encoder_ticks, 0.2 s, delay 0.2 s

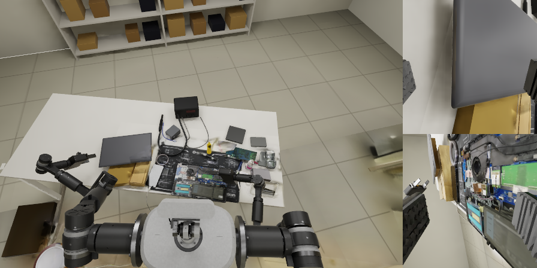R joints -97 92 99 -100 65 85 4, 437 -111 103, 25 88 -40, -10 -39 -92, 60. L joints -124 -77 33 -79 -29 110 25, 521 695 143, 58 -48 -66, 11 -76 64, 80. Camera -108 -47 1428, 54 1 -84, 2 -100 0
942,3098,3173,909,2787,3015,2097,60,639,1178,2423,1152,1719,3301,2330,80

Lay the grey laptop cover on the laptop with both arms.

1084,3178,2976,1141,2733,2760,2120,60,639,1178,2423,1152,1719,3301,2330,80
